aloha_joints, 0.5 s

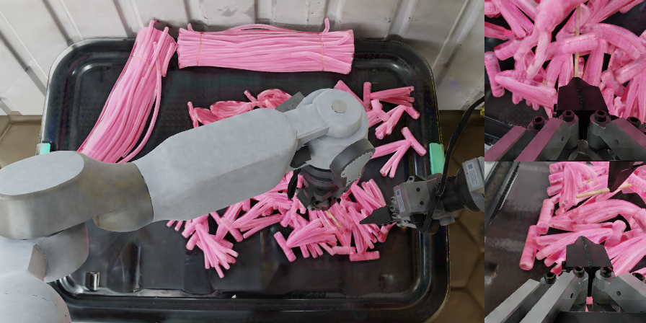R joints -36 48 -30 59 13 26 -60, 341 -150 32, -13 76 -64, 99 17 1, 0. L joints 14 -83 56 -69 -147 -7 -72, 363 -87 43, -9 -10 -99, 57 -82 3, 2. Camera 95 48 1150, 30 0 -95, -1 -100 0
[0.253, -1.446, 0.983, -1.210, -2.572, -0.124, -1.264, 0.02, -0.634, 0.831, -0.519, 1.037, 0.223, 0.462, -1.051, 0.00]

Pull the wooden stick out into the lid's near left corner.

[0.288, -1.483, 1.014, -1.317, -2.541, -0.263, -1.307, 0.00, -0.634, 0.830, -0.521, 1.037, 0.218, 0.456, -1.048, 0.00]
